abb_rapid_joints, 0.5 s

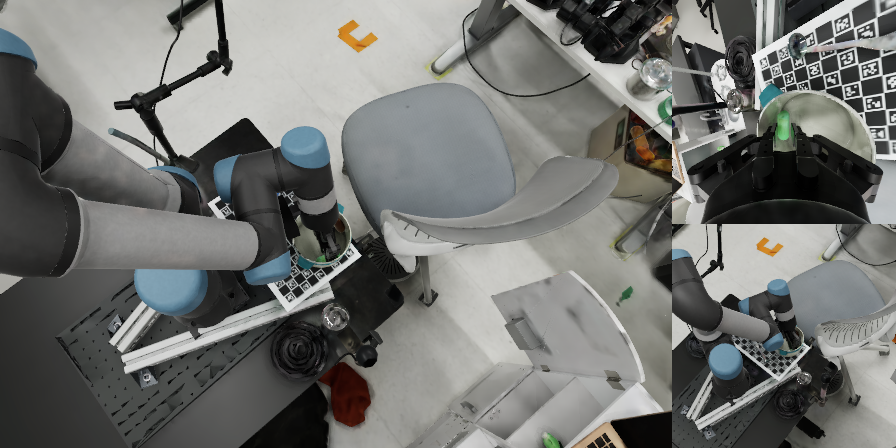R joints -205 -97 152 -146 -116 168, 263 -98 221, -17 -41 -90, 20 88 -44, 22. Camera 157 -263 1160, 16 21 -97, 79 -61 0
MoveAbsJ [-205.4,-97.1,151.8,-146.2,-116.3,168.2], vmax, fine, tool0;
g_MoveTo 22.2;

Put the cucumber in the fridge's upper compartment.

MoveAbsJ [-207.9,-97.8,151.9,-145.4,-113.4,166.3], vmax, fine, tool0;
g_MoveTo 22.1;
